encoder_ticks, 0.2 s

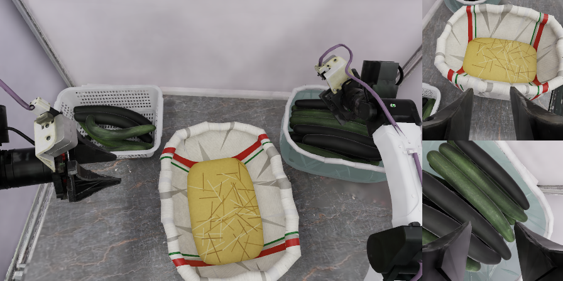R joints -3 118 121 -47 -1 -43, 543 -347 247, 73 0 -69, 45 -75 48, 51. L joints 6 89 119 -89 68 56, 281 191 414, 29 -90 -32, -95 -32 2, 43. Camera 70 20 888, 49 -1 -87, 0 -100 1
2017,3387,3428,1516,2036,1558,51,2119,3056,3401,1034,2819,2687,43

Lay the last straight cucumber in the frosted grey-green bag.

2016,3384,3426,1515,2033,1556,52,2119,3056,3401,1034,2819,2687,43
